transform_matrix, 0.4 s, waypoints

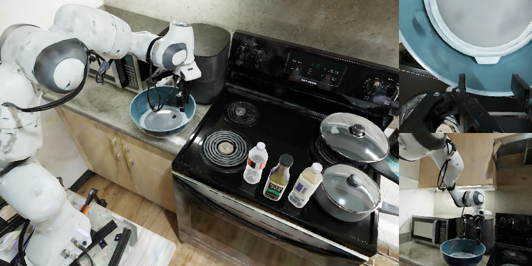R 590 -156 101, -10 -4 -99, 98 19 -10, 58. Camera -129 -550 853, 60 27 -75, 42 -91 1
matrix: -0.189 0.977 -0.096 0.590 0.982 0.186 -0.044 -0.156 -0.025 -0.103 -0.994 0.101; gripper: 0.058

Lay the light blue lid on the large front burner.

matrix: -0.191 0.975 -0.113 0.600 0.981 0.185 -0.064 -0.149 -0.042 -0.123 -0.992 0.089
